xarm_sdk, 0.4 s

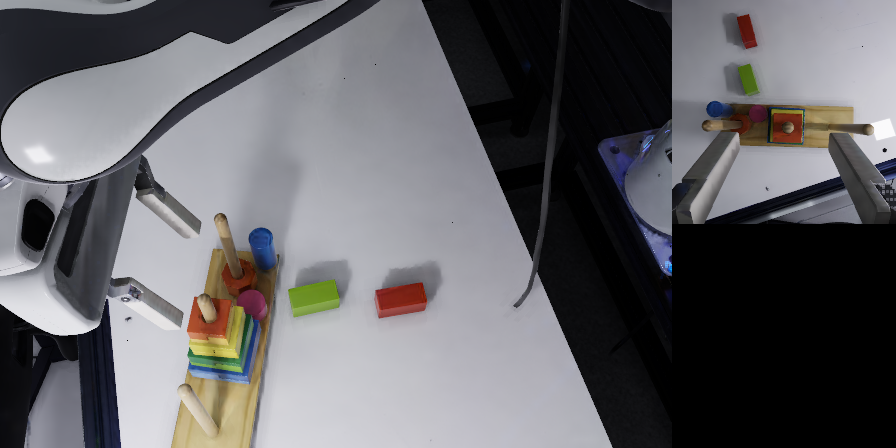R 650 72 242, -37 11 -92, 31 95 -1, 77. Camera 575 371 815, -12 -47 -87, -97 24 0
arm.set_servo_cartesian([650.3, 72.2, 241.9, -179.5, -22.8, 161.7])
arm.set_gripper_position(833)

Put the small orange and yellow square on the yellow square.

arm.set_servo_cartesian([649.1, 77.0, 242.9, -179.9, -23.2, 160.7])
arm.set_gripper_position(850)
